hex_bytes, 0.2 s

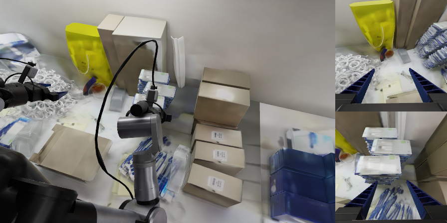R -53 676 465, 8 68 73, 99 2 -13, 85. L -512 636 571, 36 56 74, 90 0 -44, 103. Camera 918, 0 82 57, 100 0 0

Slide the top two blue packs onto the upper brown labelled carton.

8748008938008008002E4800800800800800800000
